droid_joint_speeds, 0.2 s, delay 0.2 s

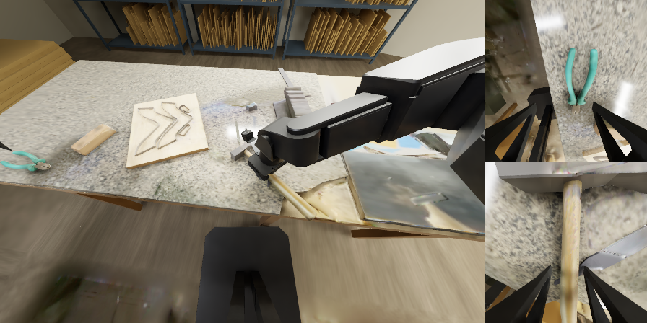R joints -78 19 107 -124 -93 -67 64, 406 -45 19, 0 0 -100, 63 -78 0, 49. L joints 53 -72 -47 39 81 41 -85, 419 756 74, 0 0 -100, 98 -21 0, 89. Torso joints 20. Base. Camera 220 26 406, 50 0 -87, -1 -100 0

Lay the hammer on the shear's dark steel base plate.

[0.00, 0.00, 0.00, 0.00, 0.00, 0.01, 0.00, 1.00, 0.00, 0.00, 0.00, 0.00, 0.00, 0.00, 0.00, 0.11, 0.000, 0.000, 0.000, 0.00]
